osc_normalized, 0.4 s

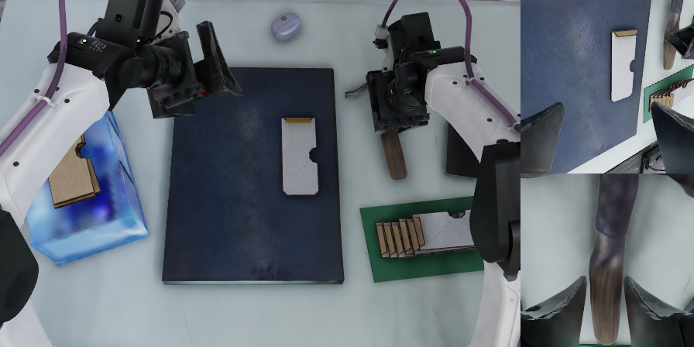R 454 -219 31, 32 5 -95, 15 -99 0, 37. L 420 84 175, 42 -51 -75, 2 -82 57, 84. Camera -4 2 880, 39 1 -92, 2 -100 0

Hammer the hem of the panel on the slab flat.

[0.004, 0.005, -0.003, -0.008, -0.012, 0.002, -0.64, 0.000, 0.000, 0.000, 0.000, 0.000, 0.000, -0.96]
